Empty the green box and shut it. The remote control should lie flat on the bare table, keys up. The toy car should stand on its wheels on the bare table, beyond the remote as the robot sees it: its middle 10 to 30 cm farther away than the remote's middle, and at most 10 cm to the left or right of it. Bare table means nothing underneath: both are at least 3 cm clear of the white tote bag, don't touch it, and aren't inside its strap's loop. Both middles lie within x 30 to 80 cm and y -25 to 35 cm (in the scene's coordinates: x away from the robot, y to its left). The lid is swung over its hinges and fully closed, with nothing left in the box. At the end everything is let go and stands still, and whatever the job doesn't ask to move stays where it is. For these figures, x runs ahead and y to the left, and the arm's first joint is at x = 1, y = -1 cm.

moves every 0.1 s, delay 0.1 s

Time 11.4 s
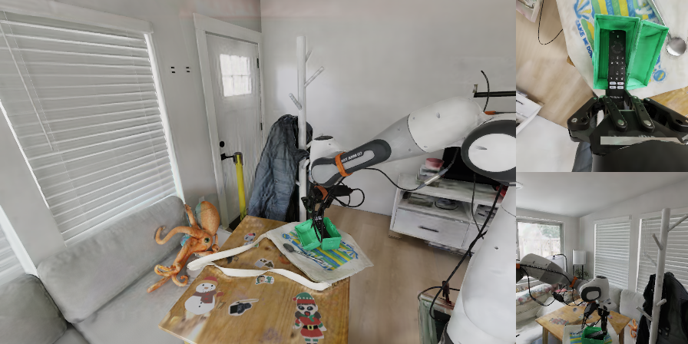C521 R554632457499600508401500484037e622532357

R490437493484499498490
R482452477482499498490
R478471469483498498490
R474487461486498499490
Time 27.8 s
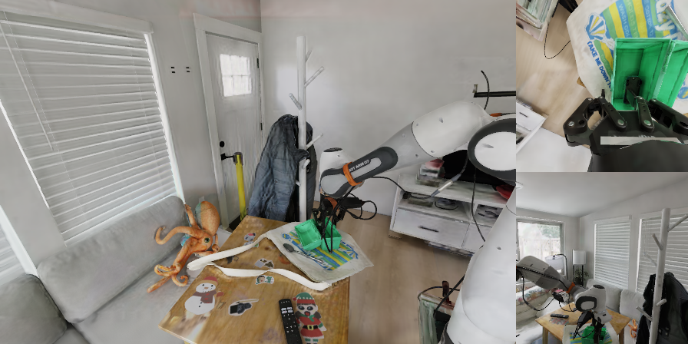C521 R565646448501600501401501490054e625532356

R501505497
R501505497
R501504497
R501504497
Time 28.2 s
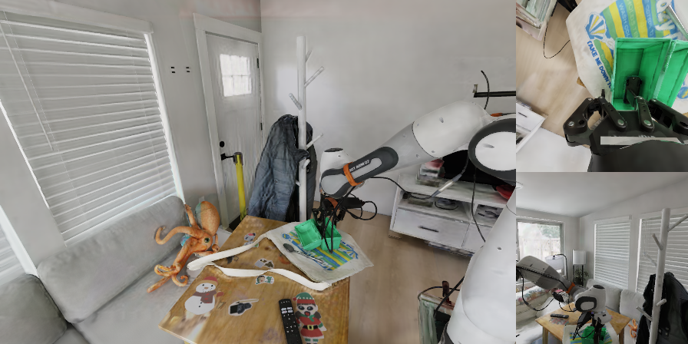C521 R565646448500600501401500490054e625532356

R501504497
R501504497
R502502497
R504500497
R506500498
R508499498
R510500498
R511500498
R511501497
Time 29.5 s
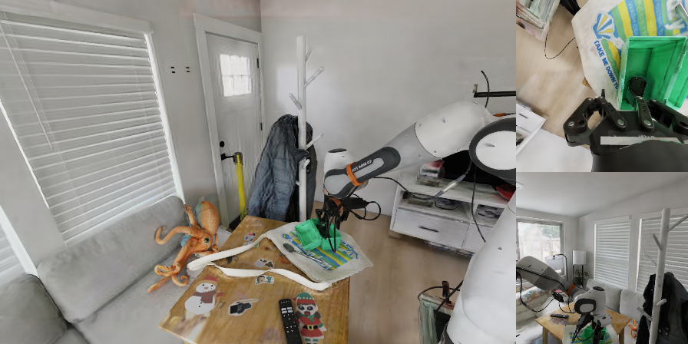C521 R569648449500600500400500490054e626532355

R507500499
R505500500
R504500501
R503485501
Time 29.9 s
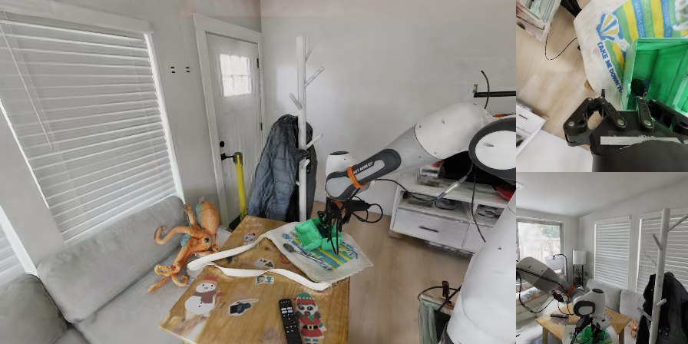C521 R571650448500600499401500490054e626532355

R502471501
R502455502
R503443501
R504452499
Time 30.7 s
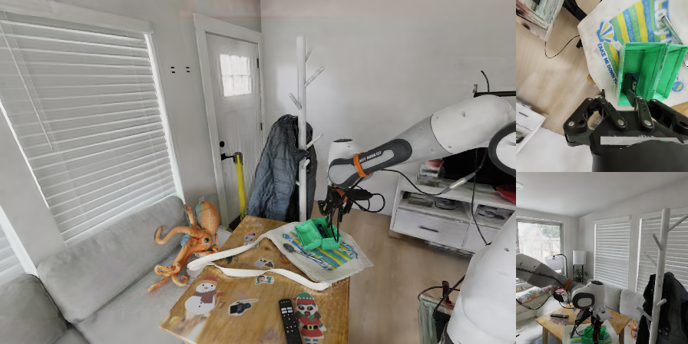C521 R571638449498600501401498490054e631531351

R504491499
R502492500
R501495500
R500498499
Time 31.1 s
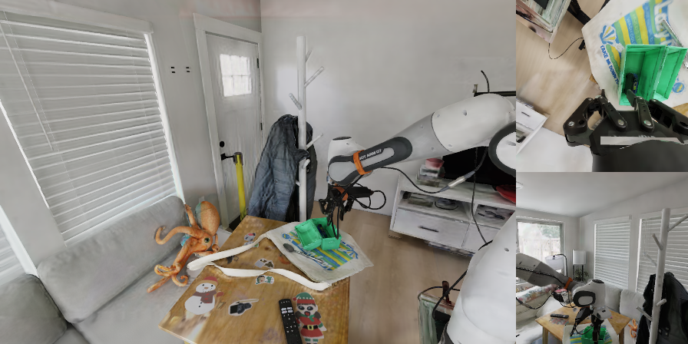C521 R572636449500600500401500489054e631531351

hold
hold
hold
R490500499500500500475
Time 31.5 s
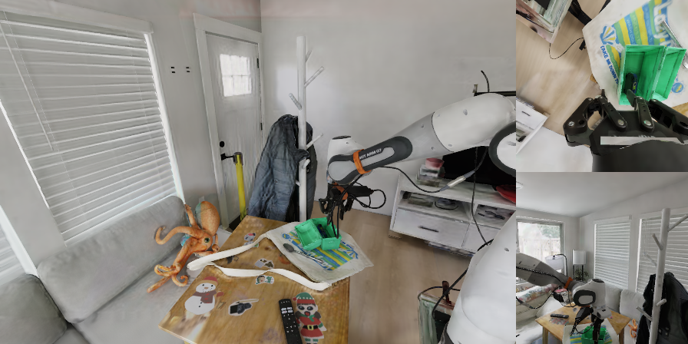C521 R572635449500600500401500489054e631531350

R482500498500500500475
R475499498500501500478
R479500500500502500489
R479502501
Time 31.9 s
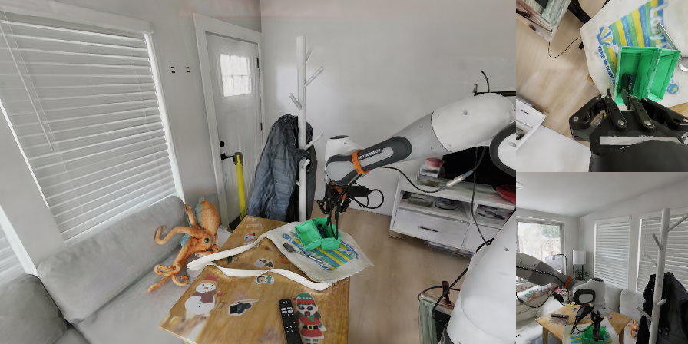C521 R569635448500600500401500487030e630531350

R480503502
R480504501
R480503501
R480503500
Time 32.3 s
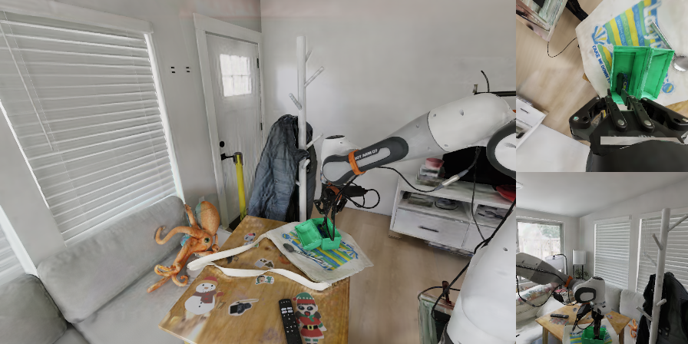C521 R565634448501600501401501487029e629531351

R480503500499503501500
R481503500498503501500
R482504500498503501500
R485504500498503501500
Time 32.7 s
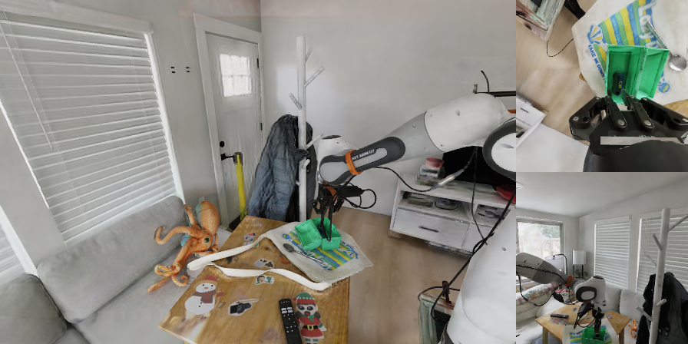C521 R562634447501600501401501487029e627531352

R487504500498503501500
R488504500498503501500
R489504500498503501500
R489504499498503501500
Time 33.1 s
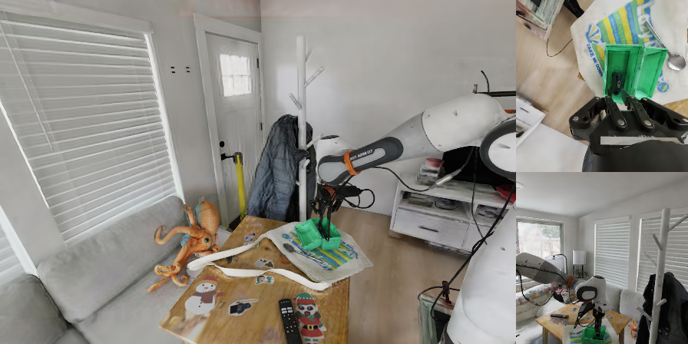C521 R561634448501600501401501487029e627531353

R490504499498503501500
R491503499
R494502500
R498501501
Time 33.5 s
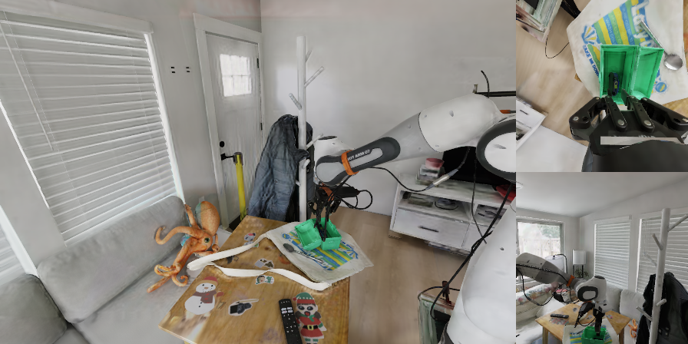C521 R559635447501600500401501489029e626531354

hold
R502499501
hold
hold
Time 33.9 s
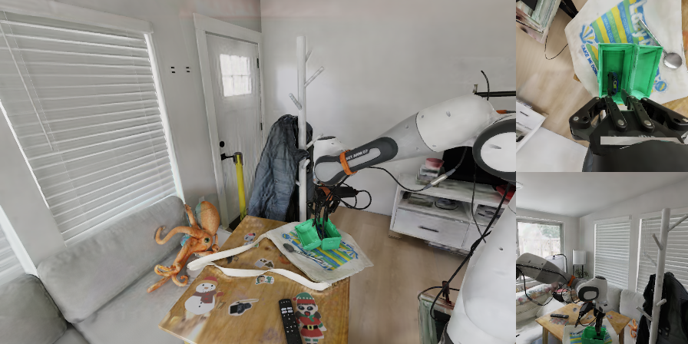C521 R559635448500600500400500490029e625532354

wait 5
R501508499
R501516499
R501517499
R500521500
R498521502
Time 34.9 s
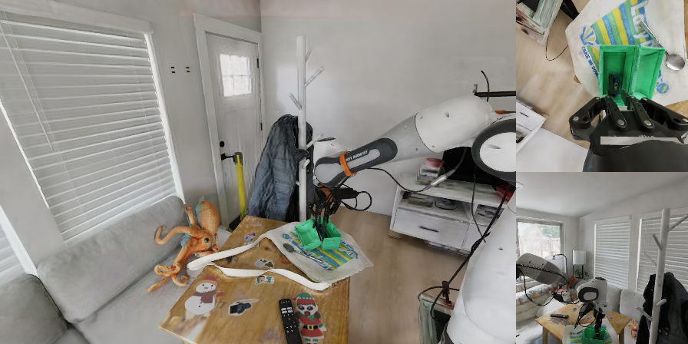C521 R559637447501600498401501490029e625532355

R497521503502499502500
R497519503502499502500
R497517503503499502500
R498516504503499502500
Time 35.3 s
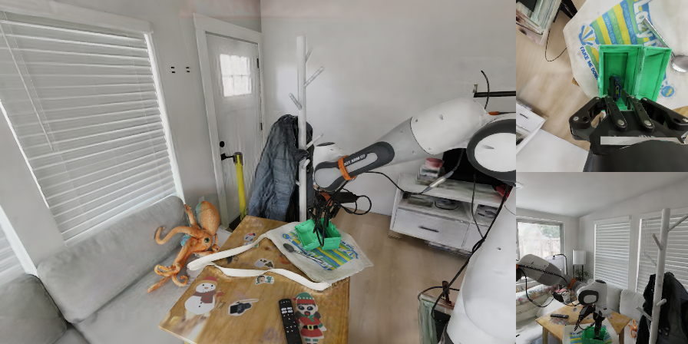C521 R559641446502600498401502490029e624532356

R498515504503499502500
R498515504502499502500
R498514504502499502500
R498512504502499502500
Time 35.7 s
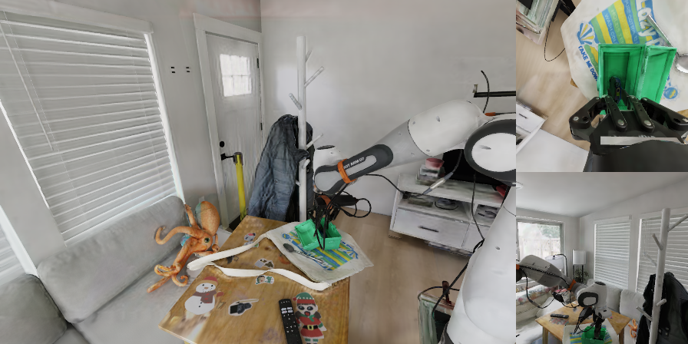C521 R559644446502600498401501490029e623532357

R498509504502499502500
R498507504502499502500
R498506504502499502500
R498506504502499502500
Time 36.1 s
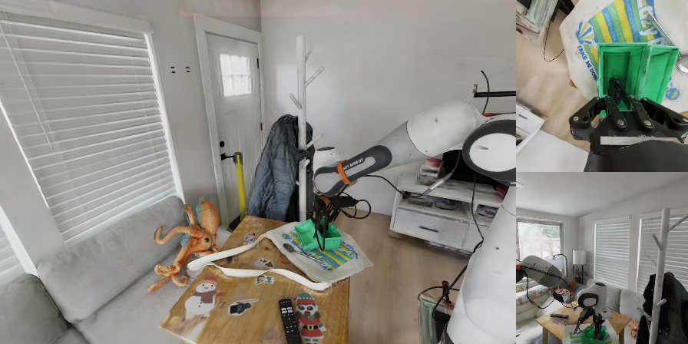C521 R559645446502600498400501490029e623532357

R498506503
R499505502
R500503501
hold
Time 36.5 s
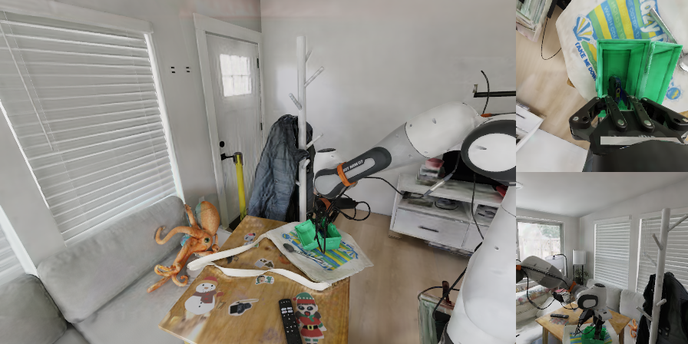C521 R559646447500600499401500490029e622532357

hold
R500499500500500500470
R500499500500500500471
R500499500500500500474
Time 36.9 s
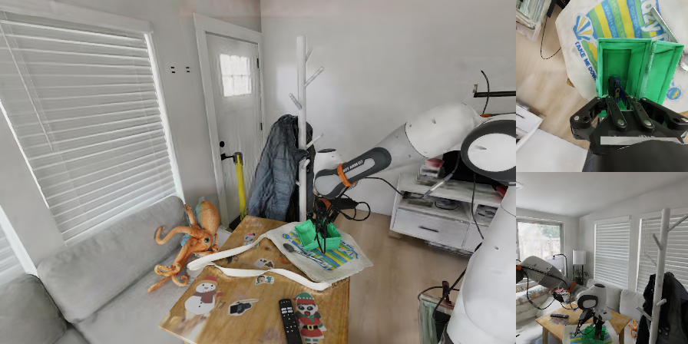C521 R559647447500600500401500489025e622532357

R500499500500500500477
R500499500500500500477
R500499500500500500477
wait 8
R500489499
R500480498
R501456496
R502436493
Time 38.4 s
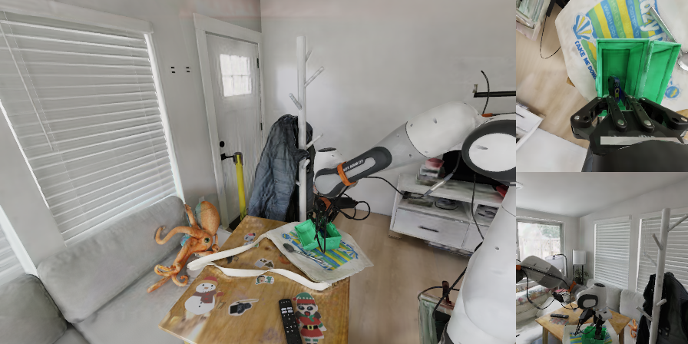C521 R558645448499600500401499489024e623532356

R494426483498498501490
R486425473497496503490
R476449464496494505490
R470473460495493507490
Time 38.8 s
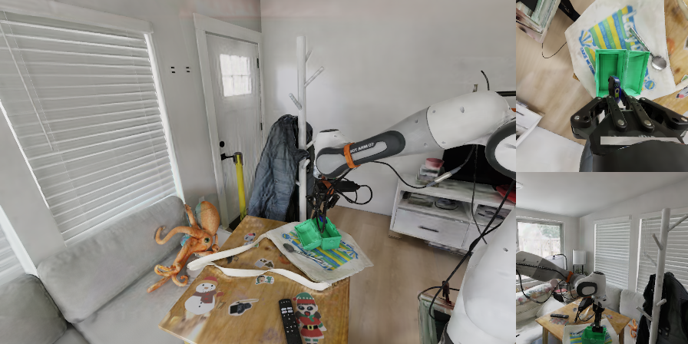C521 R555625445496600500401496487024e628531351

R467492459494492507490
R476502468495494504490
R477505468495493505490
R475504467495493506490
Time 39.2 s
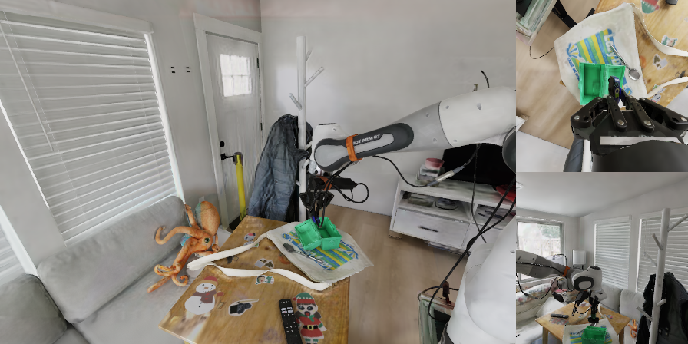C521 R545621435488599495403487481024e630531348

R470503465495492508490
R476502471497494506490
R475502471497494507490
R473503469497494508490
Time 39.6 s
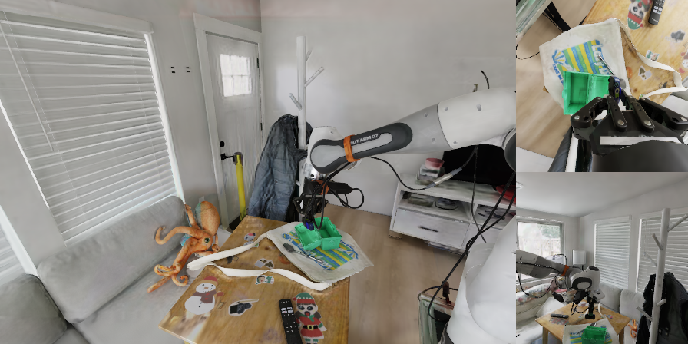C521 R537621426482598488405480475024e630531348

R469503466496493509490
R475503471497495507490
R474503471498494507490
R472503470497494508490
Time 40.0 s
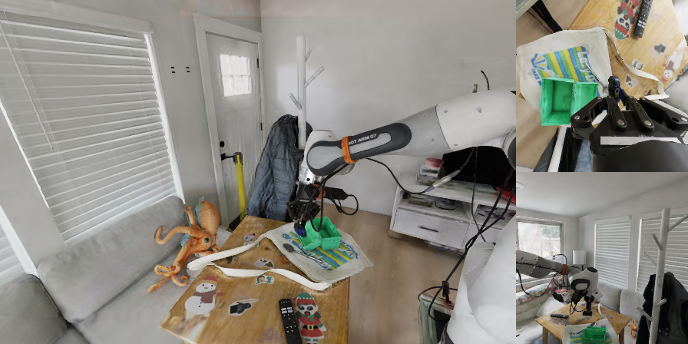C521 R528622417476595483409471470024e630531347

R468503466497493509490
R475504472497494507490
R474505472497494507490
R471505471497494507490
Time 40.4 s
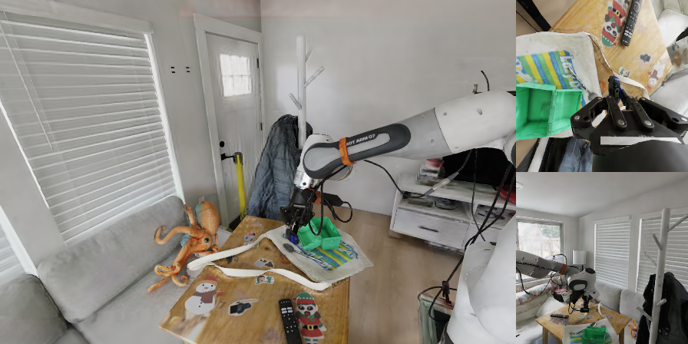C521 R520622408469592478414463465024e629531347

R466506468496493508490
R472506474497494506490
R470507473497494506490
R469507472497494507490
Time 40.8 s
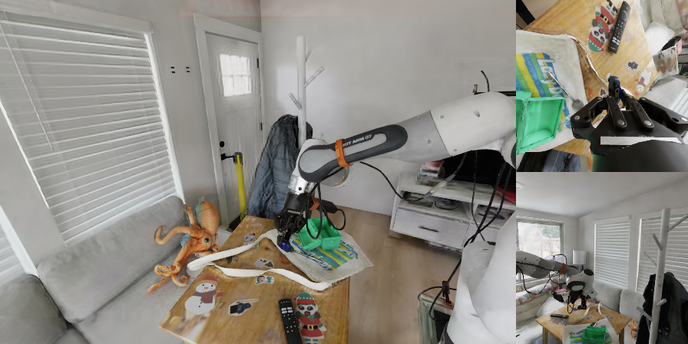C521 R512622400463589472420455461024e628531348

R464506469496493508490
R471506474497494506490
R469506474497494507490
R467505473497494507490
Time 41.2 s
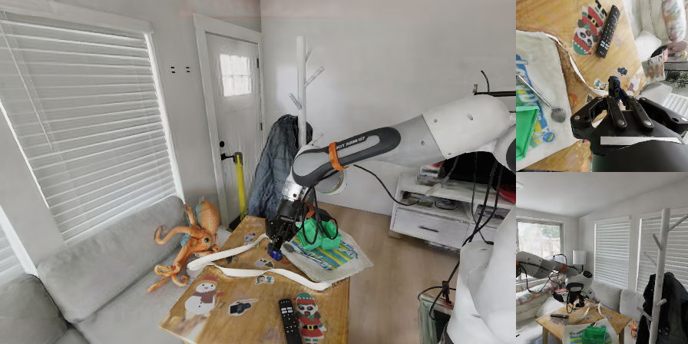C521 R503623391459584466426447458024e625531349

R462505469496493508490
R468504475497494506490
R466504474497494507490
R463504473497493507490
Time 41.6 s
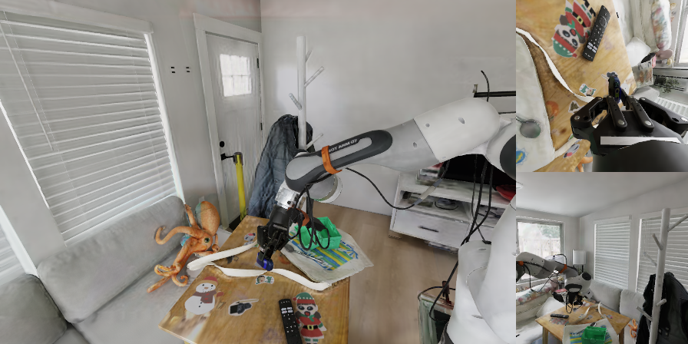C521 R495624382455580460433440456024e621531349

R460504470496492508490
R465504475497494506490
R464505475497494507490
R462506473497493508490
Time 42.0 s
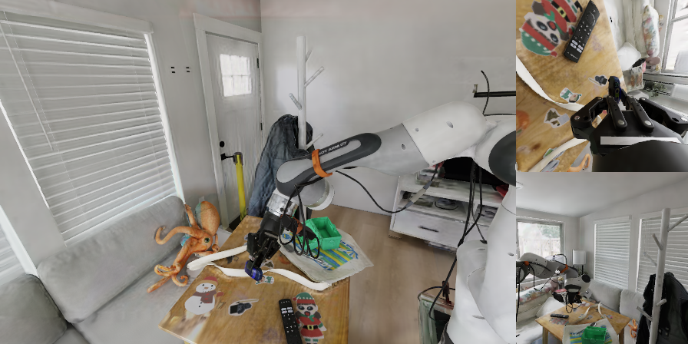C521 R487624374452574454441433454024e616532351

R459506469496492509490
R465506474497494507490
R468517477496495507490
R470526479494495508490
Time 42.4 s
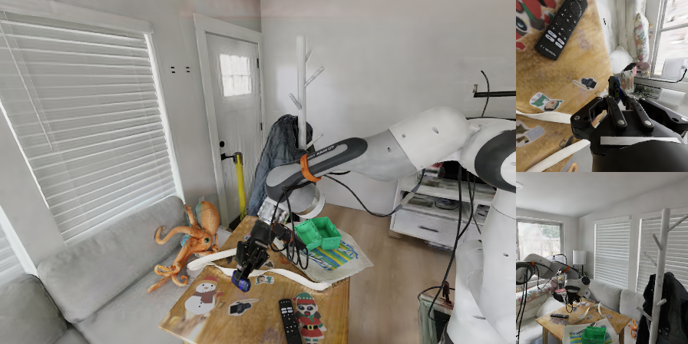C521 R478626366449568448450427453024e610534352

R471533480493495509490
R477529485495496507490
R483529490496497505490
R487525494496498504490
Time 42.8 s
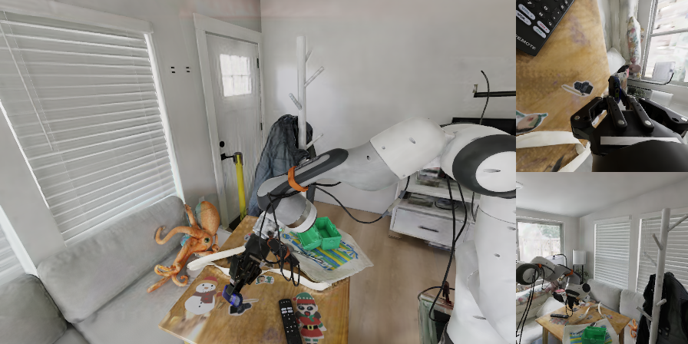C521 R473634361445561442458420456024e603536354

R490522496496499503490
R492520497496499503490
R494517497497499503490
R495514498497499502490
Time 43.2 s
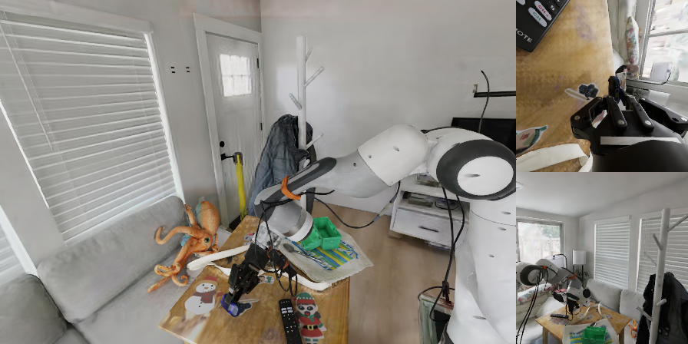C521 R471641360444557440461418458024e598538356

R495511497497499502490
R496506497497499501490
R496506497497498501490
R496506496
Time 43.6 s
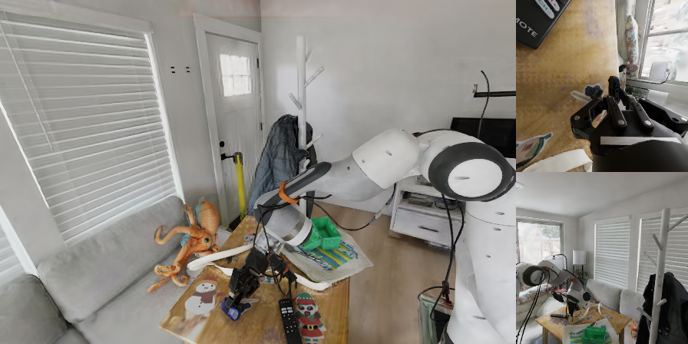C521 R471645361443556440462417459024e596540357

R496507496
R496506496
R496503496
R495500496
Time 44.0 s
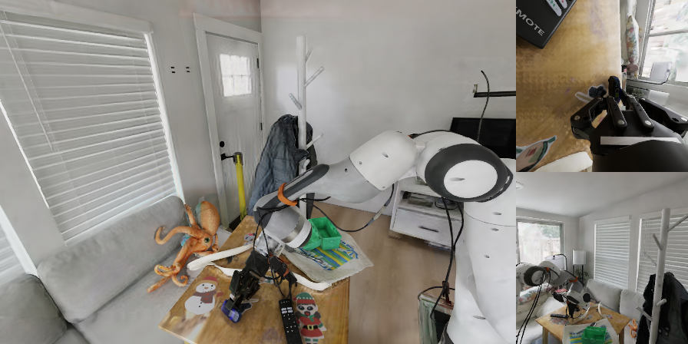C521 R471647361443556440462417459024e595540358

R496500495
R496500495
R496500495
R497500496
R498499497
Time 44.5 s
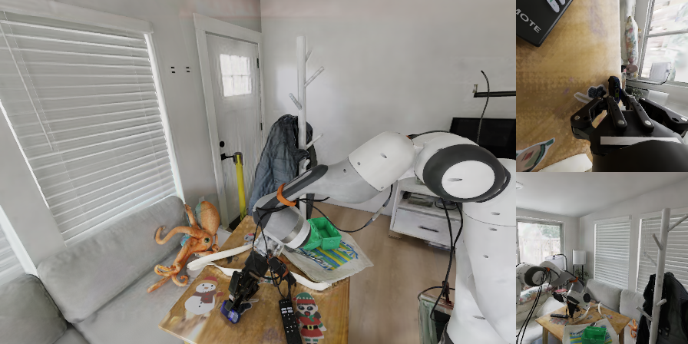C521 R470647360443555439463417460024e594541358

R499499499
hold
hold
hold
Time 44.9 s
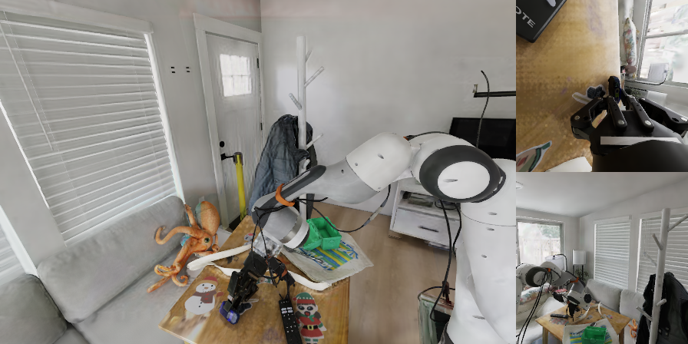C521 R470647360443554438463416461024e593541359

hold
R504499503501500500514
R507499507501500500508
R511499510501500500508
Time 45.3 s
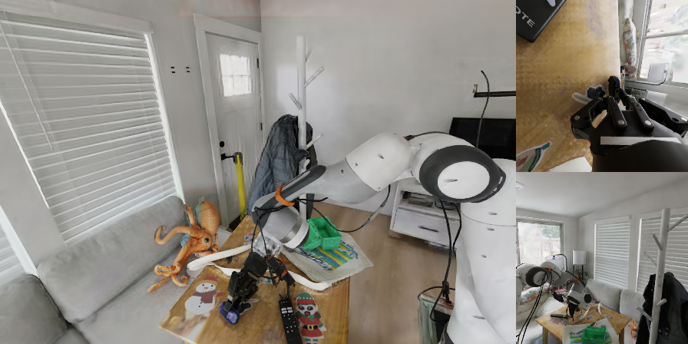C521 R470647360443554438463416460027e593541359

R514498512
R519492515
R523487517
R531478524502502496500
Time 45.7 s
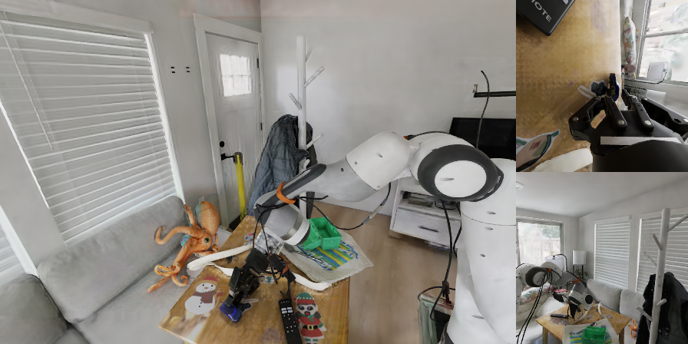C521 R471646364442553438464415461031e594541360

R537470529503505493500
R541471533505511487500
R542473534506515483500
R542479535508518480500
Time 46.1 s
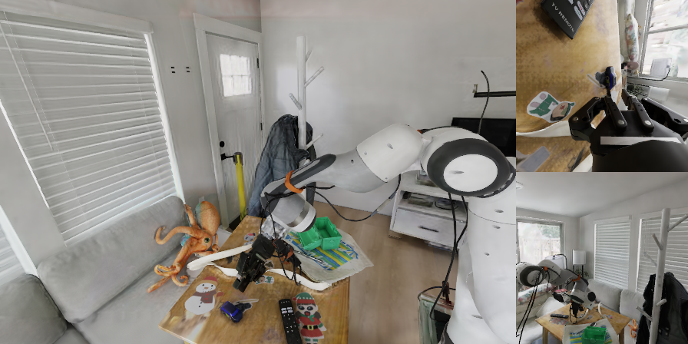C521 R477640374443558442457418461031e600538359

R540484536509520479500
R539487537509521479500
R537488538510522479500
R537488540510522480500
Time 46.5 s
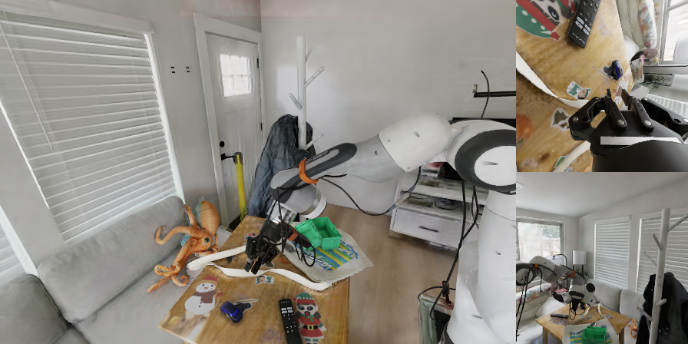C521 R485635383446571454439430463031e609535356

R536487541510523480500
R535486541510523481500
R534486541510523482500
R533485541510522482500
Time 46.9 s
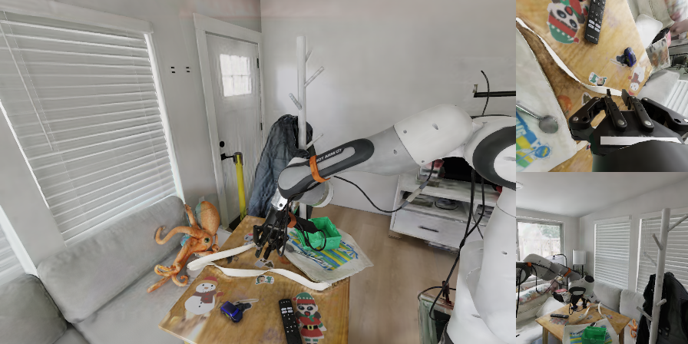C521 R495632397457586472418450473031e615533353

R531485541510522482500
R529485540509522483500
R527485538508523483500
R525487535507524484500
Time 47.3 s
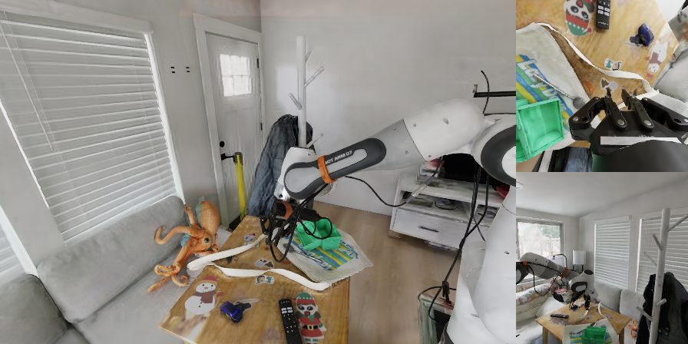C521 R504629409470595488406468487031e618532352

R523488533506525484500
R521491530506525485500
R518493529505526486500
R515497529505526487500
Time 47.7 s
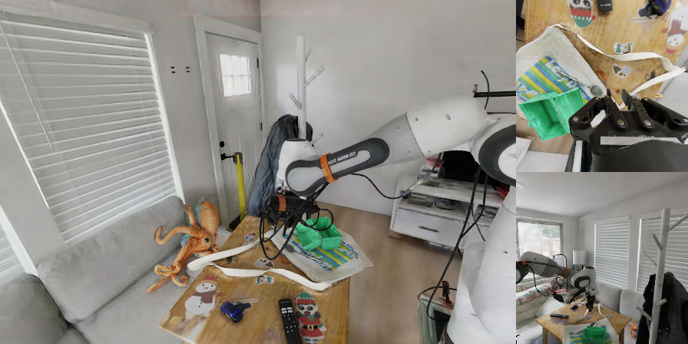C521 R511627418482598498402482505031e619532352

R513499529505527488500
R512500528505527488500
R511501527505527489500
R510501526505527489500
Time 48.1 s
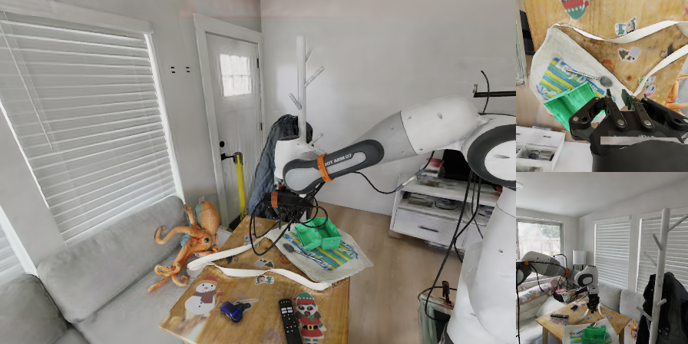C521 R518627426496600504405495532031e616533355

R510501526506527490500
R510501525506528490500
R510501525506528490500
R509501525505528490500
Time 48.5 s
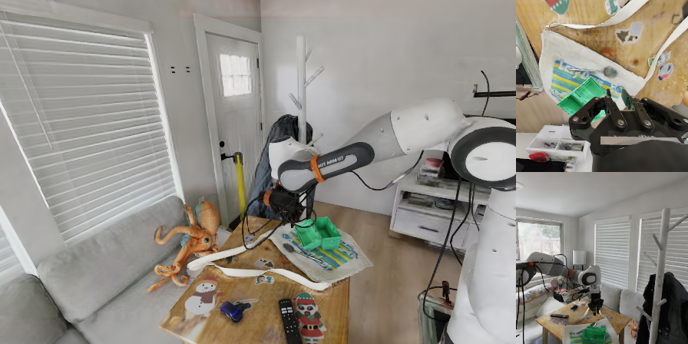C521 R522628433509599507417503555031e611534358

R509502526506528491500
R509502527506528491500
R509502527506527490500
R509502526506527490500
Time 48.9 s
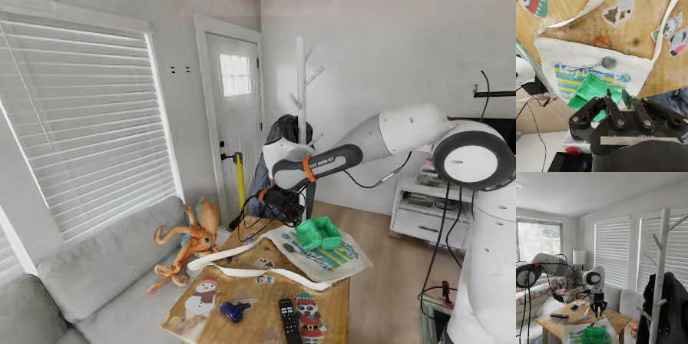C521 R526629438520598506435508576031e606537363

R509501526506527490500
R508502526506528490500
R508502526506528490500
R508502527507527490500
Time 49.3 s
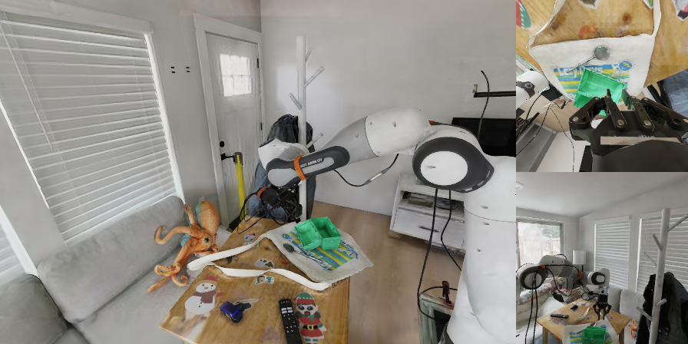C521 R531630444530595502458511590031e600540368

R507502526507525490500
R503501521506519492500
R500504516505514494500
R498505512504510496500
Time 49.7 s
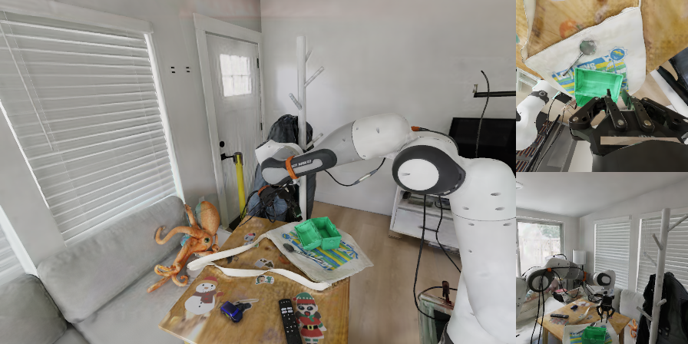C521 R535632450538592497480511597031e595545373

R498506508504508497500
R498506507504507498500
R498506506504506498500
R498506505503506498500
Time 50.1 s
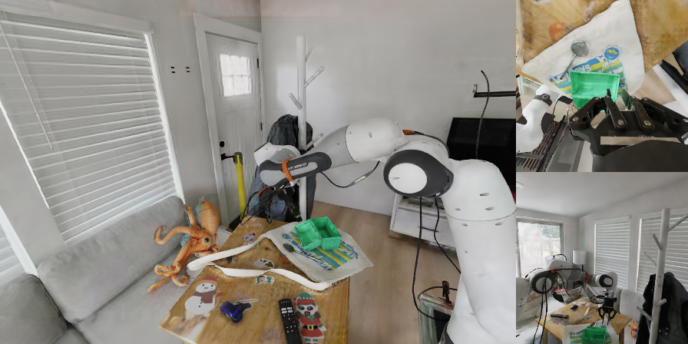C521 R535634452541591496487511599031e592547375

R498505505503505498500
R497503504503504499500
R497501503503503499500
R496498502503503500500
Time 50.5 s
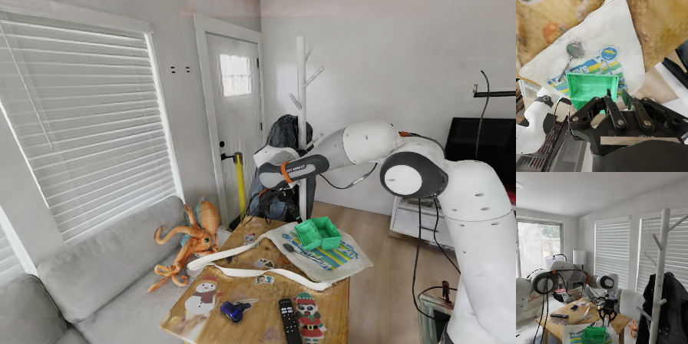C521 R536637453542591495491510599031e591548376

R496497502503502500500
R496497502503502500500
R496497502502502500500
R497498501
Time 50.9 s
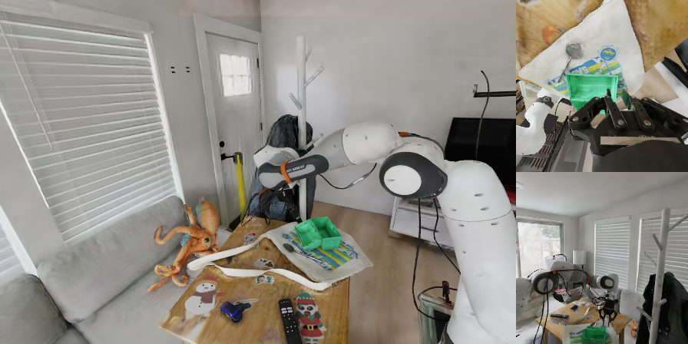C521 R535637453542591495492509599031e591549376

R497499501
hold
hold
hold
